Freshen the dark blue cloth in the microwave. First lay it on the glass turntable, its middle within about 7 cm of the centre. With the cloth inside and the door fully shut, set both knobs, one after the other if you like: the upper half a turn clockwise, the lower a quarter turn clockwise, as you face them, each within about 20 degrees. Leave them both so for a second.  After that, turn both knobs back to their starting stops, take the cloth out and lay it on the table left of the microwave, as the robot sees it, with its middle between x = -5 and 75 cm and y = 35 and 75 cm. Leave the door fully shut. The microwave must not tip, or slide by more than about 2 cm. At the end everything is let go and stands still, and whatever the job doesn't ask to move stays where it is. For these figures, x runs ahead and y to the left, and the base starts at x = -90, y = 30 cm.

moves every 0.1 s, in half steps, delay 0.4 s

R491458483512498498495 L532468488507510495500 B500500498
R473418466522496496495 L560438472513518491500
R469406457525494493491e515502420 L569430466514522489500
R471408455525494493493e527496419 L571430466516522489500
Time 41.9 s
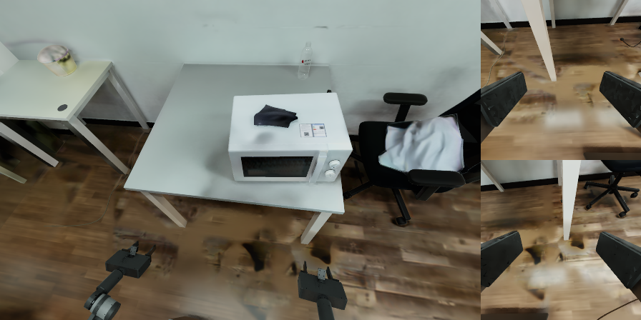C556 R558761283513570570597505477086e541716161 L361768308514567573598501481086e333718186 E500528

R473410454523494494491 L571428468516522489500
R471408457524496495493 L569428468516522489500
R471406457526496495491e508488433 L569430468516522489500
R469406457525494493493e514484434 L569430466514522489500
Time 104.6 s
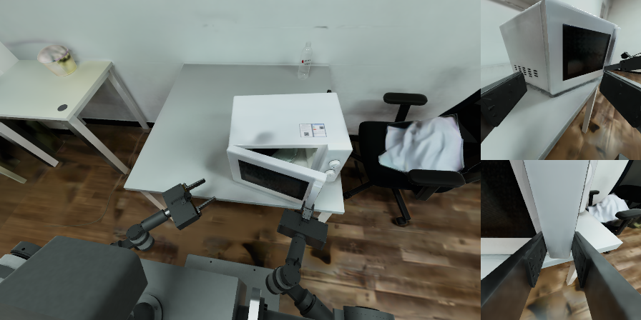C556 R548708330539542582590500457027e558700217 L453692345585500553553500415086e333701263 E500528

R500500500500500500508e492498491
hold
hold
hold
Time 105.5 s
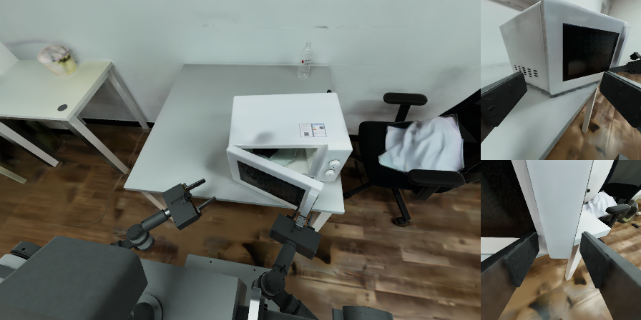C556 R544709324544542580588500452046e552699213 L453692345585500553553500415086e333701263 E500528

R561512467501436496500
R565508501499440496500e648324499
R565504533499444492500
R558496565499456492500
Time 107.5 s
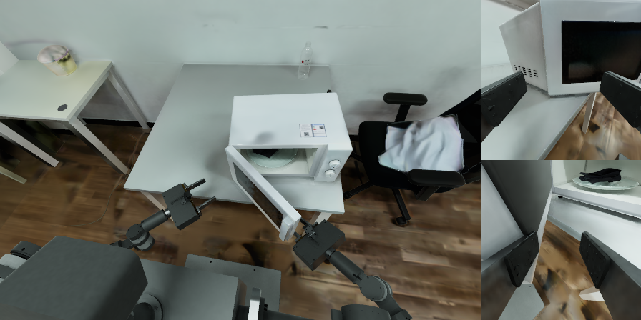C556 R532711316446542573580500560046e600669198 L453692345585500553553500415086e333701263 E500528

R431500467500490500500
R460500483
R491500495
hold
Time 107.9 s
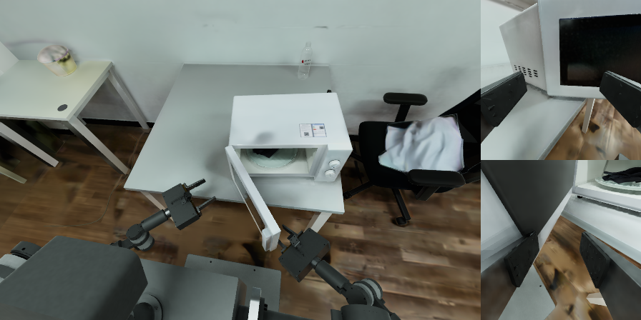C556 R515712306440542568575500566046e599670198 L453692345585500553553500415086e333701263 E500528

hold
hold
hold
R512466534514508512500
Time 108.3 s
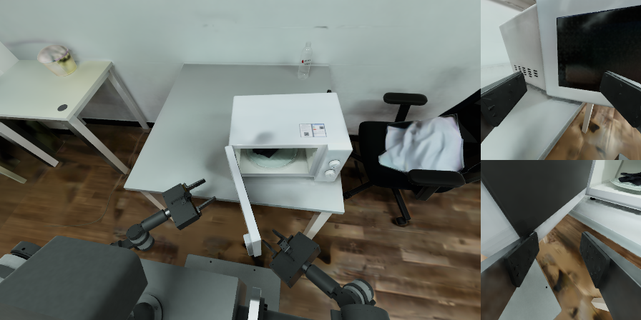C556 R508711302438542566573500569046e594674196 L453692345585500553553500415086e333701263 E500528

R526432571531518525500
R541426584533526527500
R554426588536530522500e519496551
R548434587531536517500
R550444589523544514500
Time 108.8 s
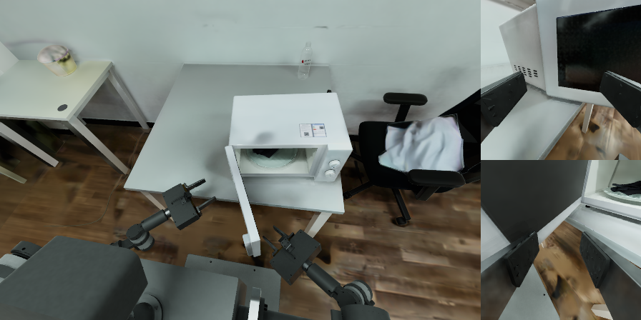C556 R509706307438533571575500566046e597673199 L453692345585500553553500415086e333701264 E500528

R549466595508550509500
R548482601494554503500
R540498611480554503480e382592577
R536514624468554504480e399576641
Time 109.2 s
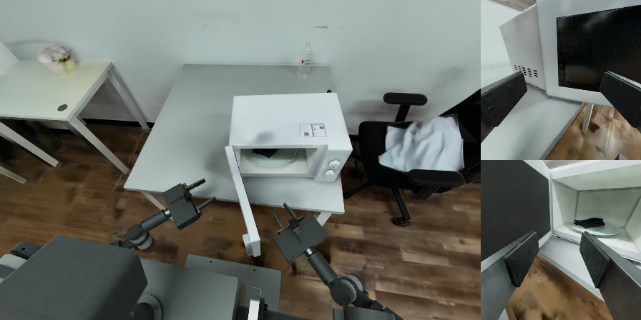C556 R519692326455506589589498546046e600674210 L453692345585500553553500415086e333701263 E500528

R516532625454546502466e398558680
R499532612452534504471e397528685
R497510562476516504493
R495496517
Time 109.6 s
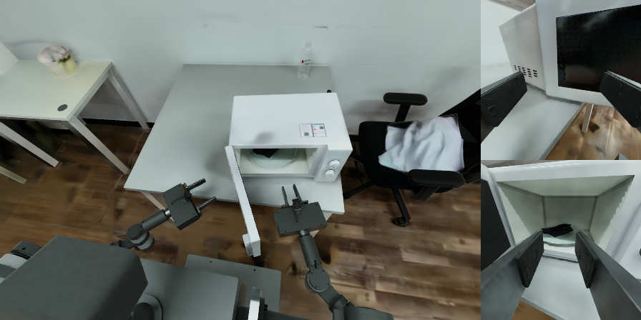C556 R530688345488508599599498512032e578692214 L453692345585500553553500415086e333701264 E500528

hold
hold
R506506544498510500500
R511512589496520501500
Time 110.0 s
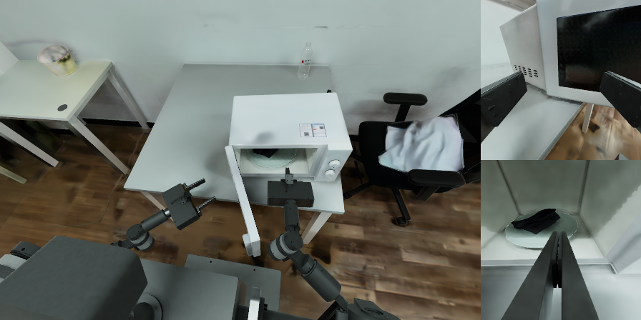C556 R530692363507531595600500492000e561699243 L452692345585500553553500415086e333701263 E500528

R512508605496522501500
R512510603494522501500
R513514599494520501500
R515514597496520501500
R518520592496518501500
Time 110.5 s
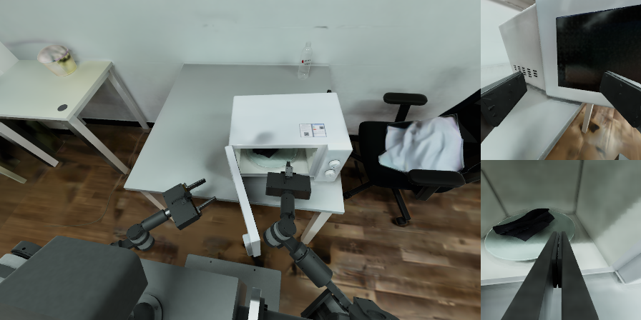C556 R533695374516533593598500483000e556697252 L453692345585500553553500415086e333701264 E500528

R518522588494518503500
R515522585494516503500e465424579
R508520582496512501500e458414574
R497512563500498498500
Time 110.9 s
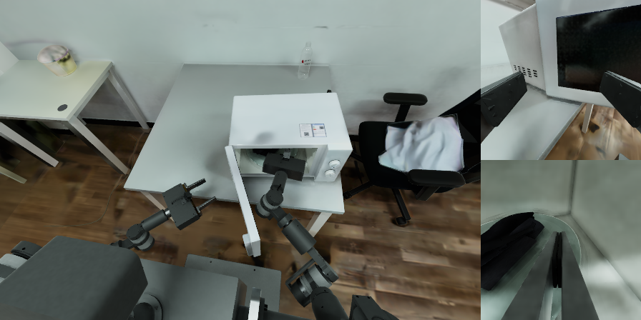C556 R537700395531537588594500467000e546688271 L453692345585500553553500415086e333701264 E500528

R477504545502486498500
R467504532502478500500
R458502528502472500500
R455500520502470500500
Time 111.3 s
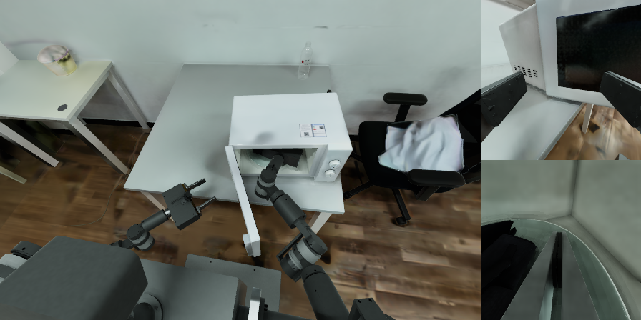C556 R539705412538541583591501458000e539674286 L453692345585500553553500415086e333701264 E500528

R458500515502470500500
R457500512502472500500
R459502509502474500500e529496503
R467496500502478500500e538502499
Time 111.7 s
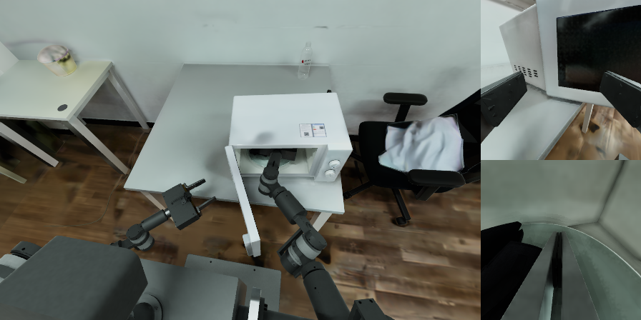C556 R531705419523539589597501475000e539671288 L453692345585500553553500415086e333701264 E500528

R480490489504480499500
R502478467506488501500
R523470447506496499500
R521472423
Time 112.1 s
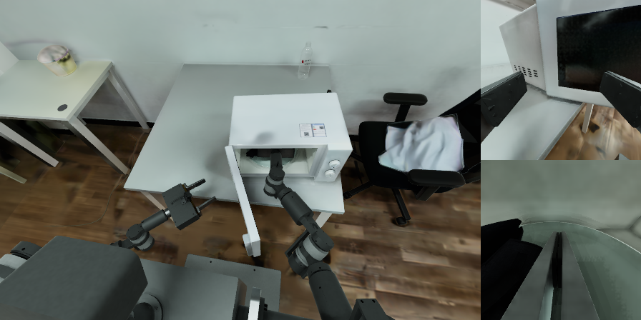C556 R522705422505538592600501495000e545673287 L453692345585500553553500415086e333701264 E500528

R508472405502498502500
R497478399502496502515
R495482399500496500515
R489484402500496500540
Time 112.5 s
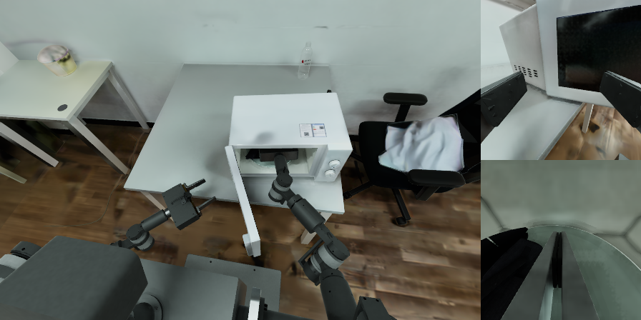C556 R522700413497534594600500503000e556679281 L453692345585500553553500415086e333701264 E500528

R488488407498496500534
R486492407498496498540
R484490407498496498537
R491496447498498500518
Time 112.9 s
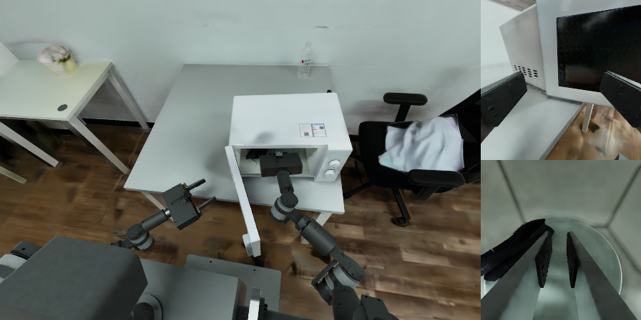C556 R521694392494533594600501506026e566687268 L453692345585500553553500415086e333701264 E500528

R498502486e494508487
R500500500e491506495
hold
hold
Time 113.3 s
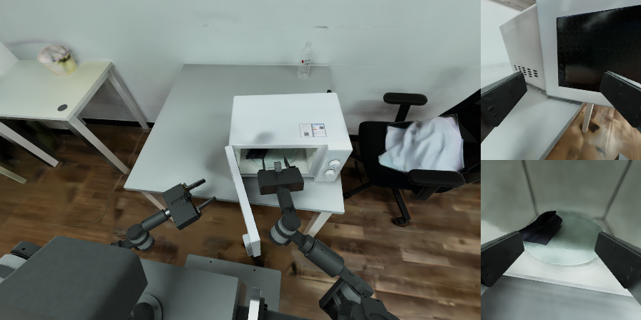C556 R517692374491534594600501509084e569691259 L453692345585500553553500415086e333701264 E500528

hold
hold
R482508538
R464516573498504498500
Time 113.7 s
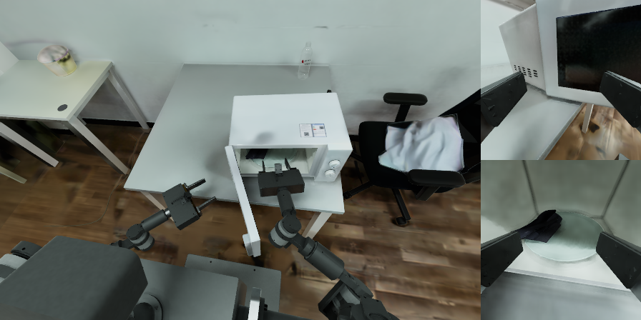C556 R518692373492534594600501508086e568692258 L453692345585500553553500415086e333701264 E500528

R456512585
R458512583498504500500
R467512577498506500500
R468510573498506500500
R477514565498506500500
R482516558498506500500
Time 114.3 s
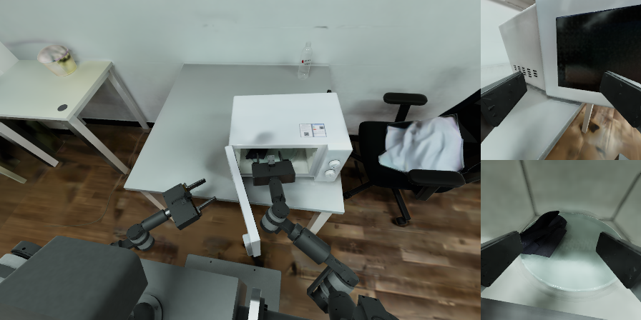C556 R512696387495536593600500506086e560689267 L453692345585500553553500415086e333701264 E500528

R491526540
R494532525
R498520513
R500504502
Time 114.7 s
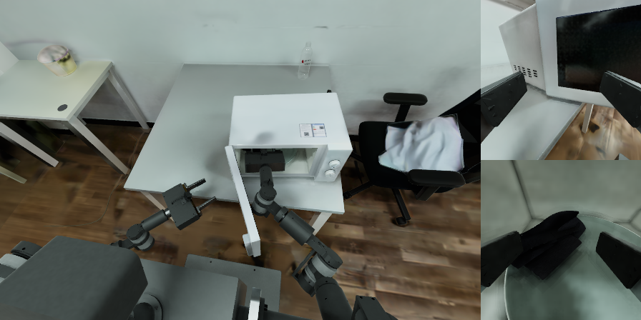C556 R507700402499538593600501501086e550683277 L453692345585500553553500415086e333701264 E500528

R500500500
hold
hold
hold
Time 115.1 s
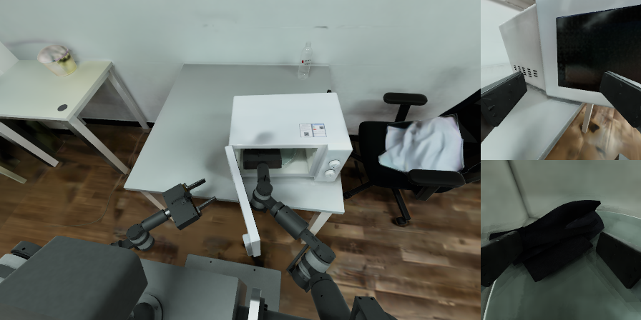C556 R505704407499537593600501500086e545680280 L453692345585500553553500415086e333701264 E500528

hold
R501502494
R500502486500498500500
R502502475500494500500
R504502467500494500500
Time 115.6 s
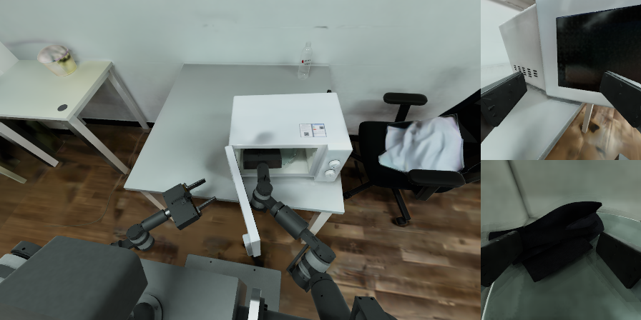C556 R505704407499537593600501500086e546681280 L453692345585500553553500415086e333701264 E500528

R511506459500494500500
R515504457500492500500e552516471
R523504455500490500500e560514469
R529504454500490500500
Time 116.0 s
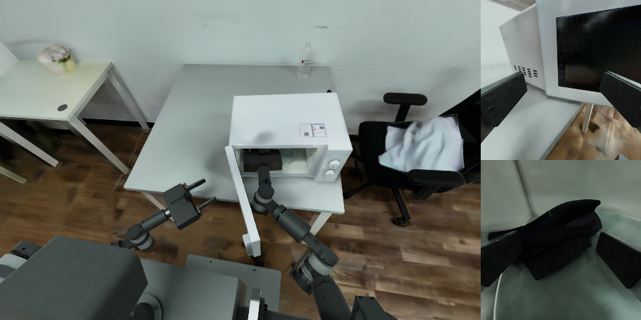C556 R505703403497537593600501503086e549683278 L453692345585500553553500415086e333701264 E500528

R535504457498490500500
R538504461498490500500
R541504468500492500500
R542504474500492498500
